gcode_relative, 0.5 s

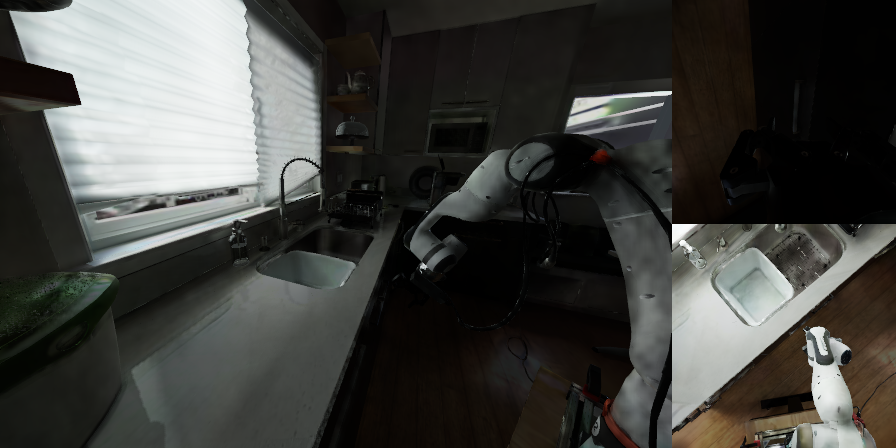R 577 -128 -128, 42 29 -86, 72 47 51, 84. Camera 138 549 433, 76 -58 -29, -60 -80 3

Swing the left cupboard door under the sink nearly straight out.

G91 G1 X5.8 Y-4.3 Z-8.4 A0.9 B-0.8 C-1.0 S84.4
